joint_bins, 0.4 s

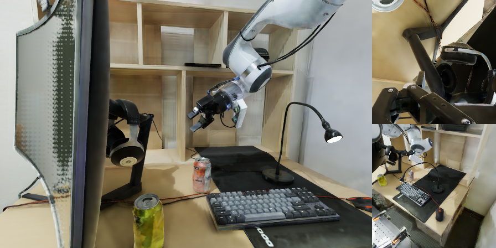R joints 10 36 -3 -89 62 104 -75, 640 297 251, -17 82 -55, -73 26 63, 88. Camera 23 414 351, 97 -16 -15, -16 -99 1

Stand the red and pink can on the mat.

143 103 119 88 110 182 100 253
